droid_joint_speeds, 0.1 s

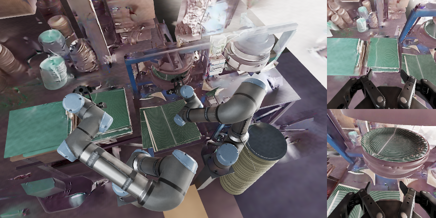R joints -54 -102 -129 -2 69 23, 593 -163 160, 67 4 -74, 9 -100 2, 88. L joints -45 -54 -111 -85 71 41, 375 373 425, 47 0 -88, 1 -100 1, 88. Camera -231 138 1261, 52 -13 -85, -26 -97 0

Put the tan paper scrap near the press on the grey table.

[0.18, -0.47, -0.16, 0.71, -0.12, 0.09, 0.00, 0.00, 0.00, 0.00, 0.00, 0.00, 0.00, 0.00]
